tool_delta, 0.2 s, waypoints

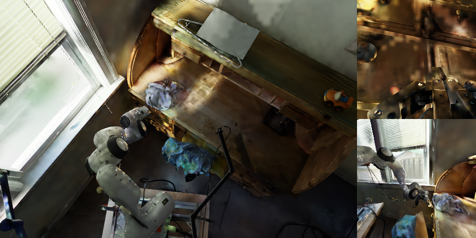R -226 1577 599, 23 81 53, -93 3 36, 1. Camera 1666, 0 95 32, 100 0 0

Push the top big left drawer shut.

R497501502500500500499
